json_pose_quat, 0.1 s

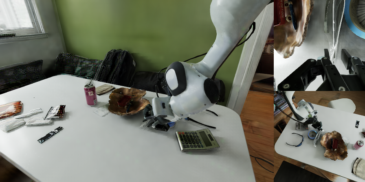R 619 190 35, 70 3 -72, -69 -27 -67, 30. Camera 247 561 453, 69 -58 -44, -65 -76 -2
{"arm": {"position": [0.619, 0.190, 0.035], "rotation": [0.236, -0.743, 0.554, -0.292], "gripper": 0.030}}

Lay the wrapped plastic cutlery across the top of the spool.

{"arm": {"position": [0.622, 0.188, 0.032], "rotation": [0.233, -0.745, 0.551, -0.296]}}
